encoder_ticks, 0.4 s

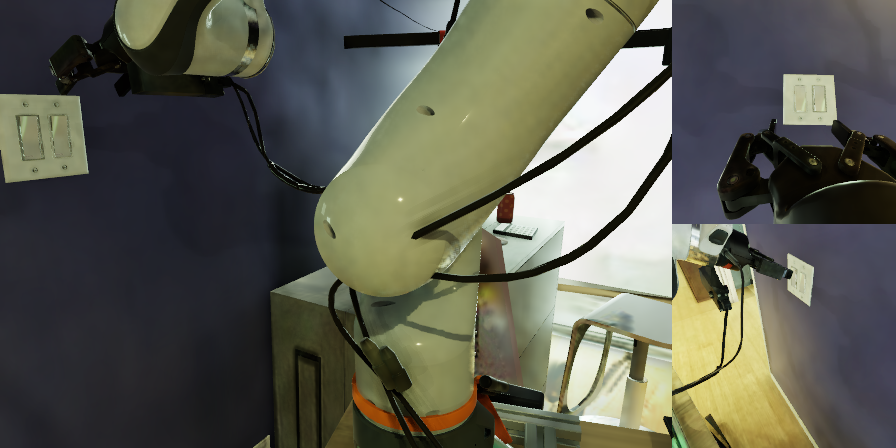R joints -1 -36 -19 -156 -11 183 -1, 517 -161 481, 84 -17 -51, 20 98 1, 89. Camera -85 423 460, 34 -91 -23, -94 -35 0
2033,1643,1827,273,1925,4132,2037,89

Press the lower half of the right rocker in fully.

2027,1627,1836,262,1946,4123,2013,89
